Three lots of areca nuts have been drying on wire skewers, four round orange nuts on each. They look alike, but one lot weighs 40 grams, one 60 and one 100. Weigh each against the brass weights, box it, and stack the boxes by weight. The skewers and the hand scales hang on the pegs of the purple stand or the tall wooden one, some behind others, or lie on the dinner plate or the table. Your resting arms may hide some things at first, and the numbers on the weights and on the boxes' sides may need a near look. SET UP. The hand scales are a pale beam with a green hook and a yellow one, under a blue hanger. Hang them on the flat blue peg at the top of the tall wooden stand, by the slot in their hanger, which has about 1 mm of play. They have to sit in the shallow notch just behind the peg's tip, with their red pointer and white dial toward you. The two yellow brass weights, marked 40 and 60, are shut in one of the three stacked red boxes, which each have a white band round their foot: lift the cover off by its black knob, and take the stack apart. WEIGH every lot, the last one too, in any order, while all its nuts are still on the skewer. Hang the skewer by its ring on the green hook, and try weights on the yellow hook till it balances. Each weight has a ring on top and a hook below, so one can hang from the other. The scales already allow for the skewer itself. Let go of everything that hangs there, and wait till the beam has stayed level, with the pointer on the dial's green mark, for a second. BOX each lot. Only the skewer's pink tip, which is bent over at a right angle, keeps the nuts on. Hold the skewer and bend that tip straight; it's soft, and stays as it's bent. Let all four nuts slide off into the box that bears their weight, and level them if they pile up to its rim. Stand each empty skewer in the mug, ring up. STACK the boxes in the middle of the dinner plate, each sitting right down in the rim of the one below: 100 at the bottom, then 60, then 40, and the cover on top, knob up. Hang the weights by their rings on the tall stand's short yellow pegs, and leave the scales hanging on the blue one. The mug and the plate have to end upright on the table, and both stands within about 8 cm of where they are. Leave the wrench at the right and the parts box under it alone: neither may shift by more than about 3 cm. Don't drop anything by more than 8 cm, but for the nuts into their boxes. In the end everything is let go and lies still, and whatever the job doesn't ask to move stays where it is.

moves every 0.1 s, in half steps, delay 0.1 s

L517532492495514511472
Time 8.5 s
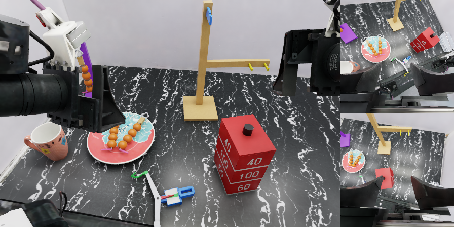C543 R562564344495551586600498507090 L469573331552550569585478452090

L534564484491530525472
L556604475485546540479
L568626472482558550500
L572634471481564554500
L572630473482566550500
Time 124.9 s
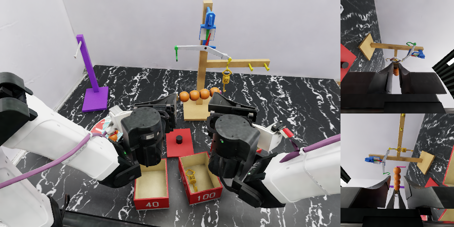C543 R531590363533501595514599494038 L502592370504503600491400504015

R479502558502494502500
R477502558502494502500
R480502550502494502500
R484498544502494502500
R484496544501496504500
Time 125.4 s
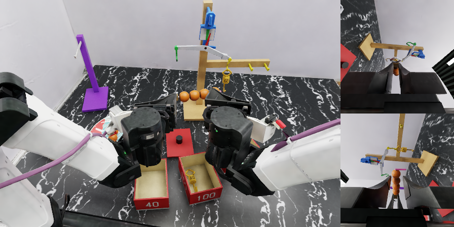C543 R530590371532501595514599495038 L502592370504503600491400504015

R500496536
R512498530
R525500523
R532498520
R535496514
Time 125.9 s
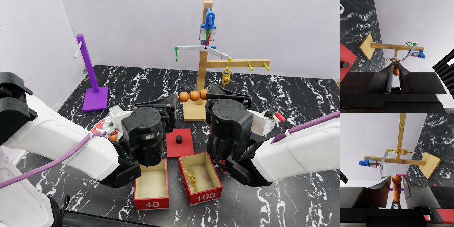C543 R532591375531501595514599494038 L503592370504504600491400504015

R541492511
R539490511
R531490510
R519492508
R513492508
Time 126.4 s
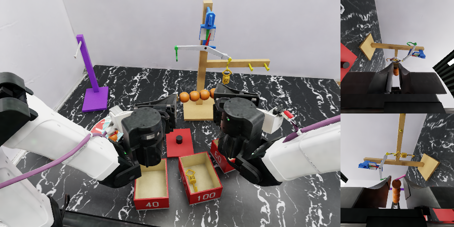C543 R535591375529502596514599494038 L503592370504504600492400504015

R513492508
R513492508
R513492506
R511492505
R506494503
R502494500
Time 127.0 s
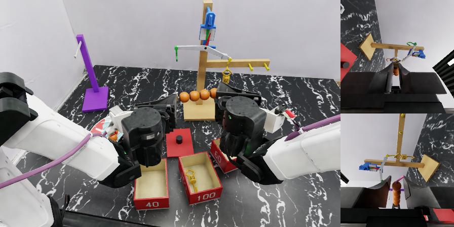C543 R537590376530502595513599494038 L503592370504504600491400504015

R498496500
R498496500
R498496500
R498496500
R498496500
hold
R498496500
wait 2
R504498500500500500469
R508498501500500500469
R510498501500500500478
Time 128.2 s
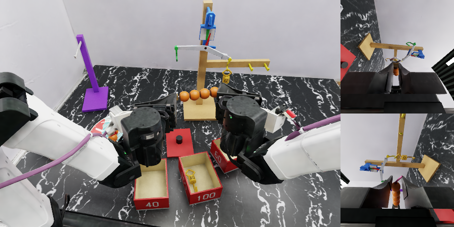C543 R537589376530501595511599496006 L502592370504503600491401504015

R510504501
R508508501
R508508501
R508508501
R508508501
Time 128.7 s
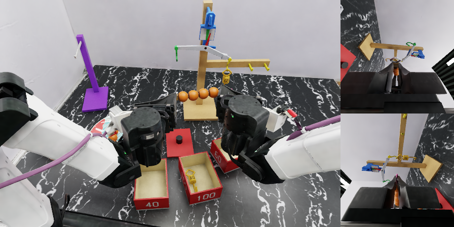C543 R537589376530501595511599496005 L502592370504503600490401504015

R508508501
R508508501
R508506501
R506506501
R506506501
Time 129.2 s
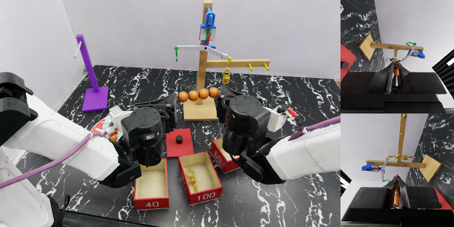C543 R537589376528501596511599495005 L503592370504503600491400504015

R506504501
R506504501
R506504501
R506502501
R504502500
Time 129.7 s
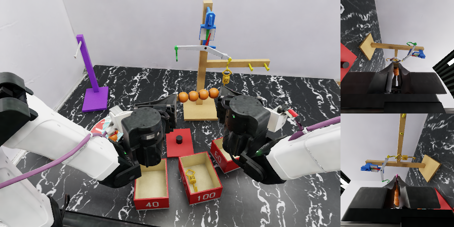C543 R538590376529502596512599495005 L503592370504504600491400504015

R504500500
R504500500
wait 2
R504500500500502500538
R502500500500502500538
R496500500500498500528
R476500495500490500500
R472500495500488500500
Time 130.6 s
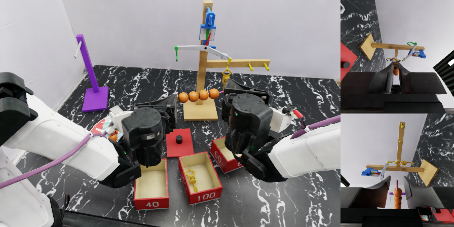C543 R542590377535502594512599494042 L503593370504504600492400504015

R474500495500490500500
R478500495500490498500
R485500478500490498500
R495500461500492500500
R520496434
R539488416
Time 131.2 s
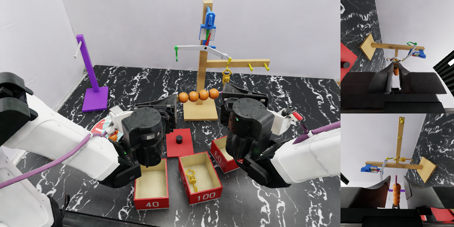C543 R540590372529502596513599494042 L503593370504504600492400504015

R580488423
R612492439502506502500
R611502465500506500500 L506516503494516501490
R594510485 L509536505488530503490
R547518498494500497500 L519562506479552505490
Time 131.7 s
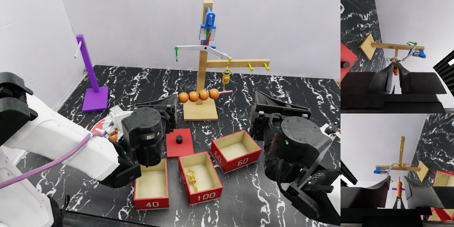C543 R560586359532499595510599498042 L503594371509505599493400506015

R514522504493496495500 L528586503473566509490
R497520506494496497500 L541590495472574517490
R497518506494498497500 L550582484473574523490
R501516504 L549562478482560534490
R503516504 L541542477493542543490
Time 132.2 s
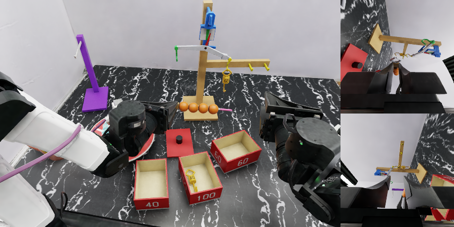C543 R560587359530500595511599497042 L505604372537519591505402519015

R503514504 L537518480502528547490
R503512504 L530490488513518544490
R504508502 L525478491517512540490
L523480493517506540490
L516484498516502536490
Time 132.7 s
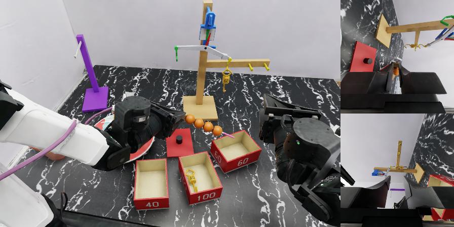C543 R560589359530502595512599494042 L510608367543527586534407512015

L510482503512498530490
L507474505513496526490
L507468507511496522490
L509464505512496520490
L509464505512496520490
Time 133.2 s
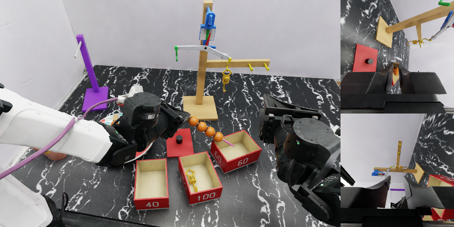C543 R560589359530502595512599494042 L512606367540528587547412507015

L509466505511496522490
L510466503511496522490
L510466503511496522490
L508466503512496520490
L516462500513496528490
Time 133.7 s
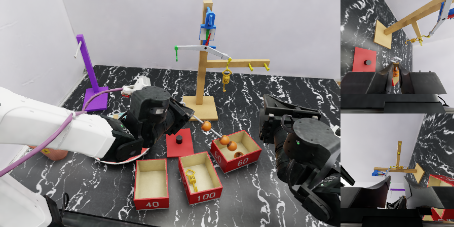C543 R560589359530502595512599494042 L514603366537528589557418502015

L525456495516496534490
L533454490517496540490
L534460488518494547490
L527478491516492552490
L523492495513492556490
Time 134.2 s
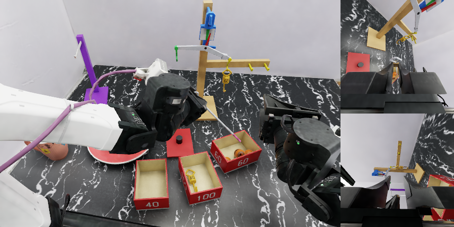C543 R560589359530502595512599494042 L523591363534522591569428492015

L512500497510492548490
L504500500507492539490
L500500500504492531490
L504498500503492527490
L506486501503494523490
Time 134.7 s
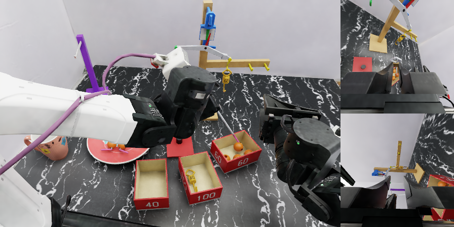C543 R560589359530502595512599494042 L526588362528522593581442489015

L504476500502494520490
L500482502500496516490
L496494501500496514490
L494512501498496514490
L494516501498496514490
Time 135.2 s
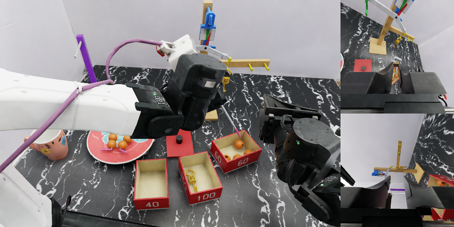C543 R560589359530502595512599494042 L527584362527522594583445489015

L496514501499496512490
L498512502499496510490
L500510500499498508490
L500506502
hold
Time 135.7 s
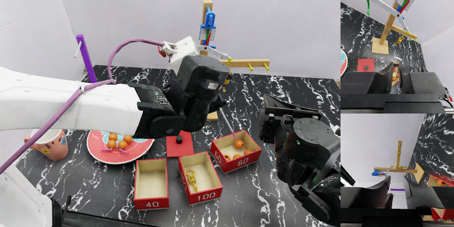C543 R560589359530502595512599494042 L526585362525524594586449490015

hold
hold
hold
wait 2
L498472500
L496442500
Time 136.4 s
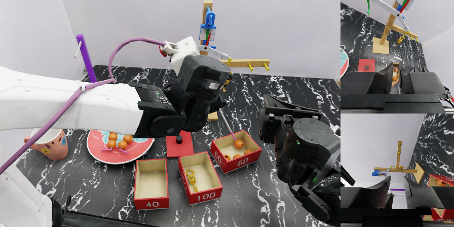C543 R560589359530502595512599494042 L526585362525524594586449490015

L450438500496488503490
L402448498493478509490
L350472492486468514490
L322482492484460516490
L309490493484456516490
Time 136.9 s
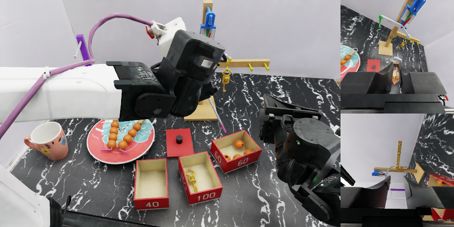C543 R560589359530502595512599494042 L510574362512529595589454503015

L310500491482456518490
L312504487481456520490
L312504485481456520490
L313502483481456520490
L313500481482456518490
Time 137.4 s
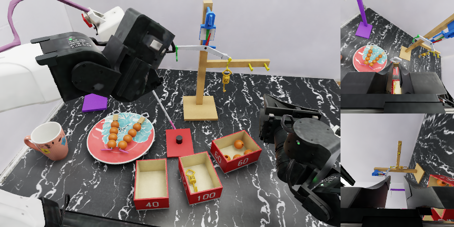C543 R560589359530502595512599494042 L481573361487537592589464527015

L313500479481456520490
L317498478481458520490
L324500476481460520490
L328500475479464520490
L334500474477468519490
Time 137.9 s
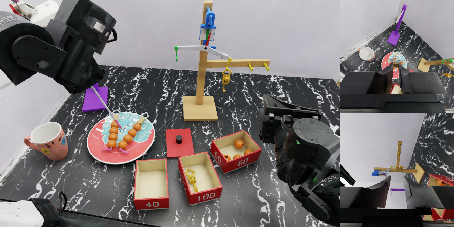C543 R560589359530502595512599494042 L442570360453541578578477559015

L342502474476472517490
L347504479476474517490
L355504484476476517490
L360502493480480516490
L363502497482482514490
